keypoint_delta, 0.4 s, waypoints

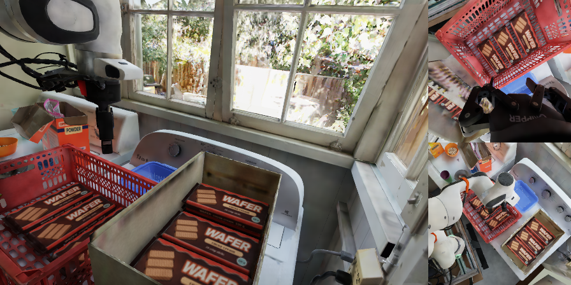R -243 237 480, -2 100 -1, -44 0 90, 88. Camera 482, 4 38 92, 99 -11 0

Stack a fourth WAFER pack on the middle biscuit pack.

R352571530549499537457499467
